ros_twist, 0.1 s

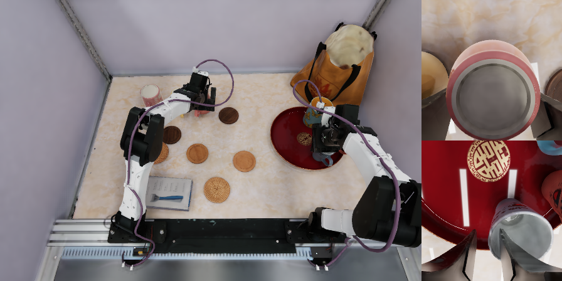R 287 -348 82, 47 2 -88, 2 -100 -1, 30. L 531 95 38, 67 -10 -74, -14 -99 1, 86. Camera -107 17 855, 49 4 -87, 1 -100 -4

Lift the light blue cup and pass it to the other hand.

right_twist: {linear: {x: -0.001, y: -0.003, z: 0.014}, angular: {x: 0.03, y: 0.00, z: 0.01}}
right_gripper: {position: 0.030}
left_twist: {linear: {x: -0.022, y: 0.014, z: 0.104}, angular: {x: -0.03, y: -0.07, z: 0.05}}
left_gripper: {position: 0.087}
